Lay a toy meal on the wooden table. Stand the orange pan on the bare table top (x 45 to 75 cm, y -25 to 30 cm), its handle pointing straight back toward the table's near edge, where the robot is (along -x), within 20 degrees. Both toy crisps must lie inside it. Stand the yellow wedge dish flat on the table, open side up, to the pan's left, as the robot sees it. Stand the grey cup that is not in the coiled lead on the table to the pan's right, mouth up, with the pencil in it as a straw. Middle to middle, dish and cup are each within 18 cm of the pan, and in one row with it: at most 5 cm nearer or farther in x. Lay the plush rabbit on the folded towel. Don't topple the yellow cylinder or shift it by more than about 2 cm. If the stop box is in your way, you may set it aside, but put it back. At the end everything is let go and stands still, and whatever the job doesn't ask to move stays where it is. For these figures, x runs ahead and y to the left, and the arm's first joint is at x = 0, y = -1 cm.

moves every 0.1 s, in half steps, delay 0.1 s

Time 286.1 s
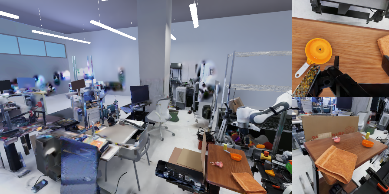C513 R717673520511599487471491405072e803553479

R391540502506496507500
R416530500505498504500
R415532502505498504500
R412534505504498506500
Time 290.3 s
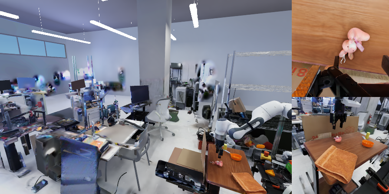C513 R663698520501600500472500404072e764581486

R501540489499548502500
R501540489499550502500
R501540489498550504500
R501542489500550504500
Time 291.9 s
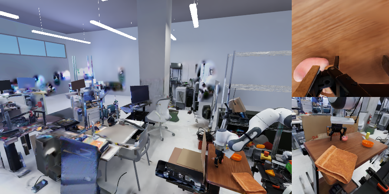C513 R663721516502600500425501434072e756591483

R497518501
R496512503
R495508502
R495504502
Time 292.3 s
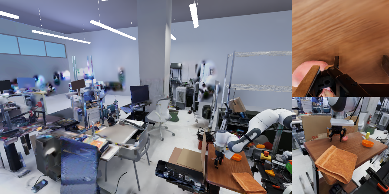C513 R664723516502600500425502434072e756592483

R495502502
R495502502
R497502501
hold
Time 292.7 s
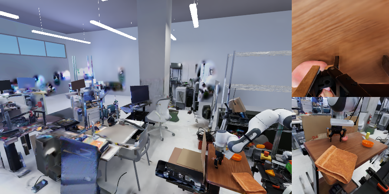C513 R663723516501600499425501434072e756593483

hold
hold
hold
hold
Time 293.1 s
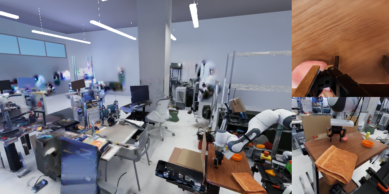C513 R663723517500600499424500435072e755593483

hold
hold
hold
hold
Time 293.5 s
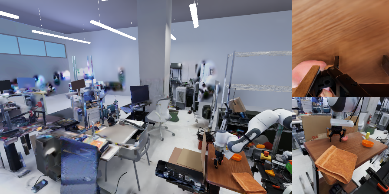C513 R663723516500600499424500434072e755593483

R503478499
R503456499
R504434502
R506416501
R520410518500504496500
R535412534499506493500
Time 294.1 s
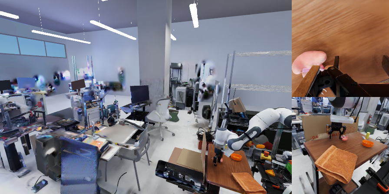C513 R661717518498600500424499435072e757590483

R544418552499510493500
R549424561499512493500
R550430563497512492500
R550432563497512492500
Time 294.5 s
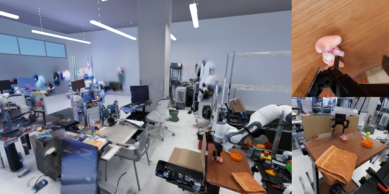C513 R663706526499600502422500438072e760585484

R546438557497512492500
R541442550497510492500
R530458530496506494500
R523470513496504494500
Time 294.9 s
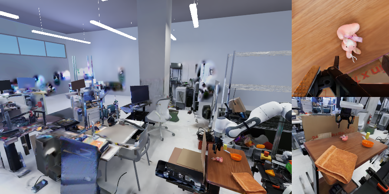C513 R668699536500600502418501443072e763582486

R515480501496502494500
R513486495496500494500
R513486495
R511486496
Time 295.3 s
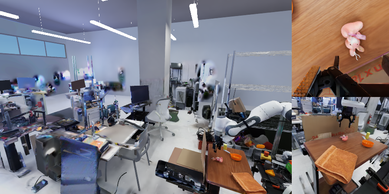C513 R669698537501600501417502444072e764581487

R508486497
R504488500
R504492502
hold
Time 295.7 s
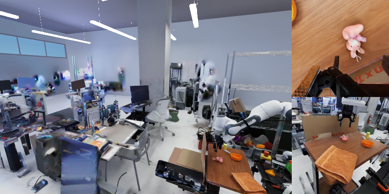C513 R670696537503600500418502443072e765580487

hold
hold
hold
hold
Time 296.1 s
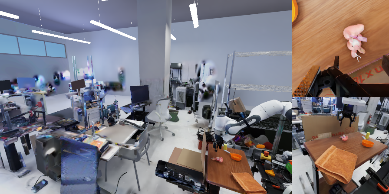C513 R670696537503600500418502443072e765580487

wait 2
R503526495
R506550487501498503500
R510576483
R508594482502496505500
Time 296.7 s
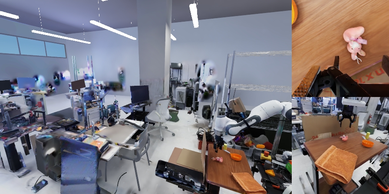C513 R671698536504600499418503443072e765581487

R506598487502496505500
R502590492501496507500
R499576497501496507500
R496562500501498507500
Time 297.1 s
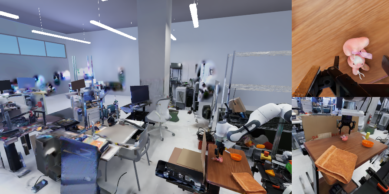C513 R673711533504600500418503442072e762584487

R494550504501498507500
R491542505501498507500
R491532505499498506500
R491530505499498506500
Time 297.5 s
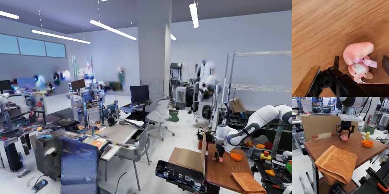C513 R674717532504600501419503442072e760587488

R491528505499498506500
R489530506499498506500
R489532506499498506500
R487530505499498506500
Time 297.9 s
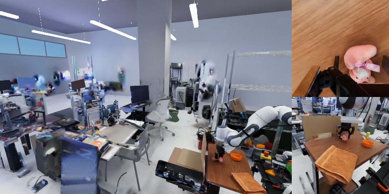C513 R674720532504600500419504442072e760588488

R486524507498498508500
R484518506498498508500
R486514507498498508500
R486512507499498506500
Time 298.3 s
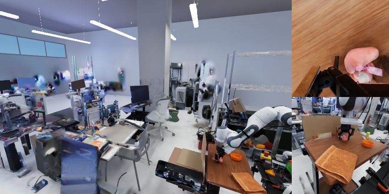C513 R674722532504600500419503442072e759589489

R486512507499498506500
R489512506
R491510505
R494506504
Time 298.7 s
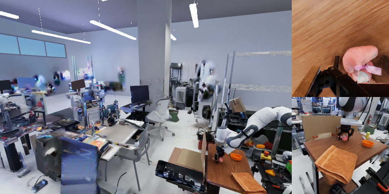C513 R673723533501600500419501442072e759590489

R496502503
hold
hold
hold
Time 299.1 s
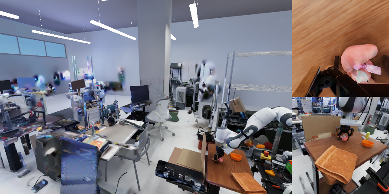C513 R672723533501600500419500441072e758590489

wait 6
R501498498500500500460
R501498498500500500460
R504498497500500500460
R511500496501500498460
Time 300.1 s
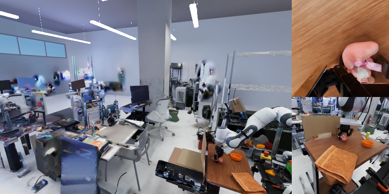C513 R671722533500600500419500441053e758590489

R515500496501500498460
R515504492499500497462
R515504492499500497463
R517504492499500497464
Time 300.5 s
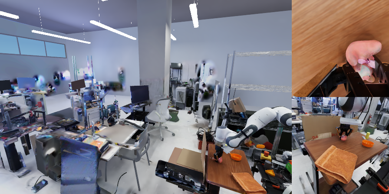C513 R671722534499600500419500441036e758590489

R517504492499500497464
R517504492
R517504492
R517504492
R517504492
R517504492
R515504492
R515504492
R517504492
R517504492
R515504492
R517504492
R515504492
R515482492
R515460492
R523446471499500497467
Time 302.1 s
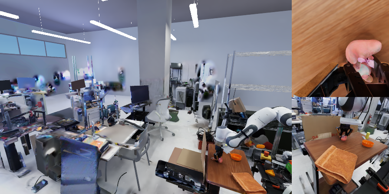C513 R671722534499600500419500441033e759590489

R530436450500500496467
R541440422500500496467
R550450404
R546462425
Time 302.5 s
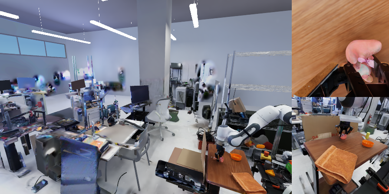C513 R671716528499600500420499440033e761586486

R547470427
R547474427
R538478447
R540476437
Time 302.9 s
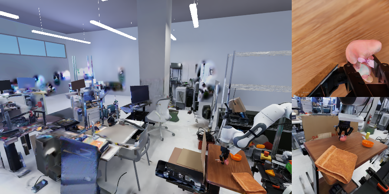C513 R676714516501600499420500440033e763580481

R540474428
R534476445
R537476436
R539476430
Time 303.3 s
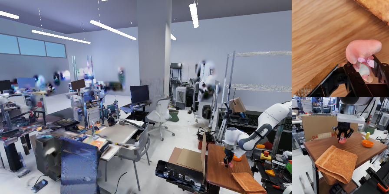C513 R679714507501600499420500440033e766576477

R534476445
R537476436
R539474430
R534476445
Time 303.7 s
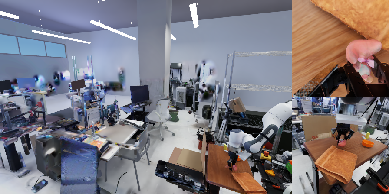C513 R682713498502600499420501441033e768573473

R536476437
R538476429
R530478446
R533478434
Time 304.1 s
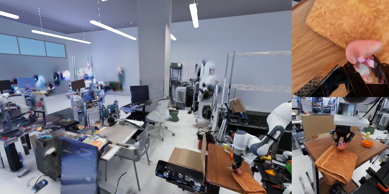C513 R686713488502600499419501441033e771570470

R534480432
R531480444
R530486446
R527490451
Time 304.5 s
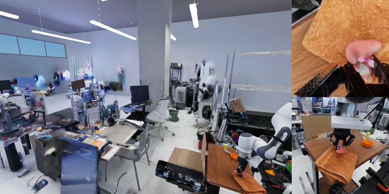C513 R689712479502600500419501441033e773568466

R526492455
R522492457
R516488470
R513492482
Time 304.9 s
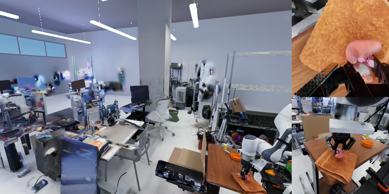C513 R691714473502600500419501441033e774568464

R511496492
R509502495
R507506494
R504510495
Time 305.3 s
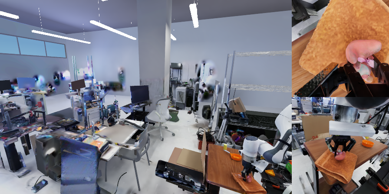C513 R692715472502600500419501441033e774568464

R503514495
R501512494
R501508494
R500502496
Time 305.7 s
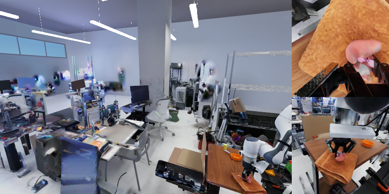C513 R692716472502600500420501441033e773568463

R500500496
R501500494
R500500496
R500500496
hold
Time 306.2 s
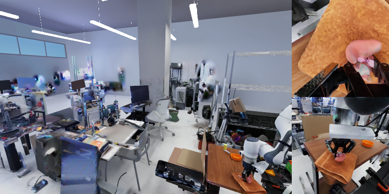C513 R692716471501600500419501441033e773568463

hold
hold
hold
hold
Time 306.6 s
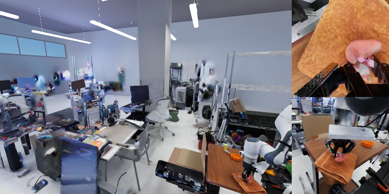C513 R692717471501600501419501441033e773568464

hold
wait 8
R502498501500500500528
R502498501500500500528
R502498501500500500528
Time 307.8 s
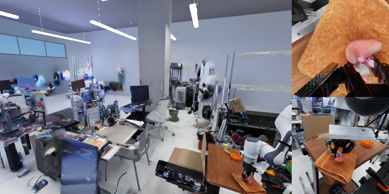C513 R692717471501600501419501441037e773568464

R502500501500500500519
R500500500500500500510
hold
R496496500
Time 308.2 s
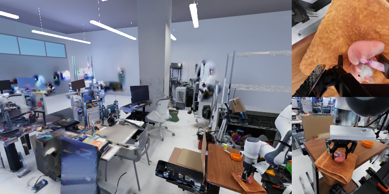C513 R693717471501600501419501441061e773568464

R496496500
R496498498
R496498498
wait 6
R498478499
R498454499
R509430504498500499500
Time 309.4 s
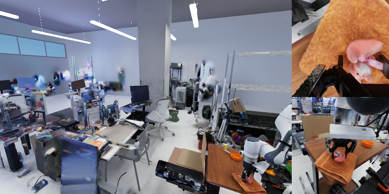C513 R692715471500600501419500441061e774567464

R524416509498502495500
R552422522493502490500
R576432531493502488500
R595452538489502486500
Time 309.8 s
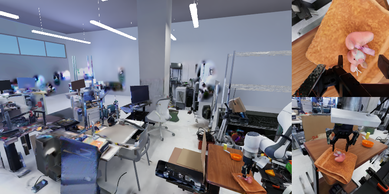C513 R693705473500600499419500442061e780563465

R604464542487502485500
R606476543485502484500
R604480538484502486500
R603484535483502485500
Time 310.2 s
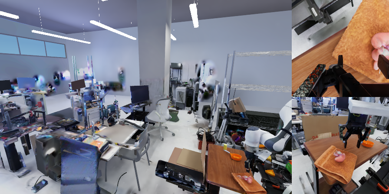C513 R705700480507600496418503443061e789558469

R602486532482502487500
R599486533482502487500
R597486532481504489500
R597484532481504489500
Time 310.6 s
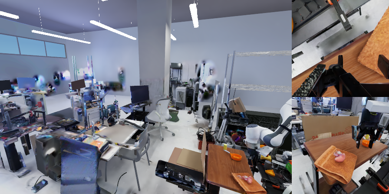C513 R718699487513599490417505445061e795555472

R596484532481504489500
R596484532481504489500
R594484531481504489500
R592484530481504489500
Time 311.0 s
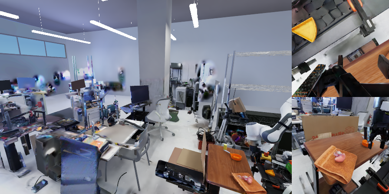C513 R732698494519597483416507446061e800553475

R588484528482504492500
R564484519486502493500
R559484516487502494500
R551486513489500495500
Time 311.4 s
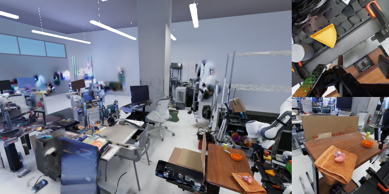C513 R743697499523594477415508448061e804552477

R550488515489500495500
R548488516491500496500
R542488513491500496500
R535488510493500497500
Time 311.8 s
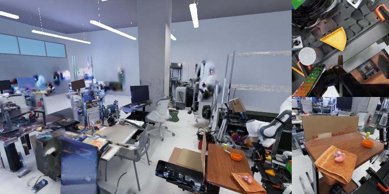C513 R749697502525593473415508449061e806552478

R532488508493498497500
R528488506493498497500
R528488506493498497500
R528488506492500498500
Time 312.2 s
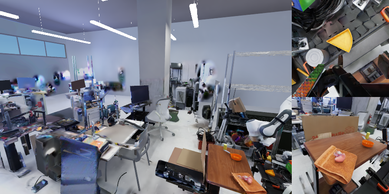C513 R752697503527592471415509449061e807552479

R523490507494500499500
R520490505
R515490501
R512490499
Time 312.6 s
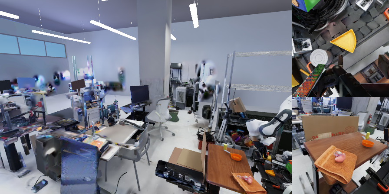C513 R754697505527592470414509449061e808551479

R510490498
R510490498
R509490500
R506494501
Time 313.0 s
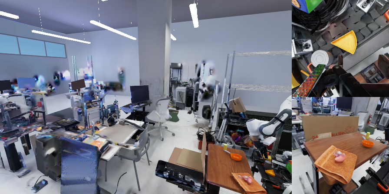C513 R755696504527591469415508449061e808551479

R504496500
hold
hold
hold
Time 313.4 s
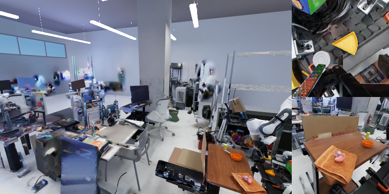C513 R756695505527591469415508449061e810551479

hold
hold
R507522486500500500467
R514540471501500498467
R520562457500500500471
